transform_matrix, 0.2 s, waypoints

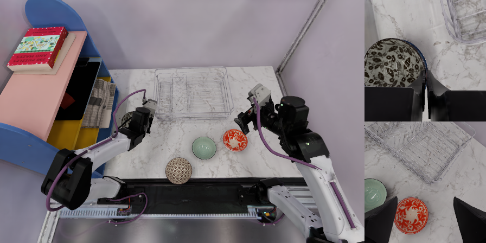R 259 -205 275, 76 50 -41, 61 -77 19, 84. L 332 226 79, 79 5 -61, -19 -93 -31, 3. Camera -112 13 858, 50 3 -87, 0 -100 -3
right matrix: 0.223 0.606 0.764 0.259 0.397 -0.772 0.496 -0.205 0.890 0.193 -0.413 0.275; gripper: 0.084
left matrix: 0.588 -0.186 0.787 0.332 -0.357 -0.933 0.046 0.226 0.726 -0.309 -0.615 0.079; gripper: 0.003

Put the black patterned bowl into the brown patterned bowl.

right matrix: 0.222 0.605 0.764 0.259 0.397 -0.772 0.496 -0.205 0.890 0.193 -0.412 0.275
left matrix: 0.589 -0.185 0.787 0.333 -0.351 -0.935 0.042 0.225 0.728 -0.301 -0.616 0.081; gripper: 0.000
